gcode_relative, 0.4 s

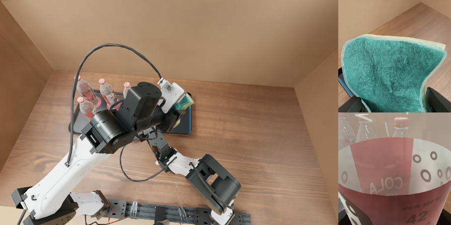R 370 121 177, 82 57 -13, 57 -82 1, 62. L 307 -29 416, 61 -57 -55, -68 -74 2, 56. Camera 26 -20 895, 48 2 -88, 8 -100 2

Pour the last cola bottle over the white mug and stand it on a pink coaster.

T1 G91 G1 X13.1 Y55.4 Z-15.1 A0.2 B-0.2 C-2.1 S49.0
T2 G91 G1 X-0.1 Y2.1 Z1.8 A-0.1 B-0.2 C0.2 S30.2
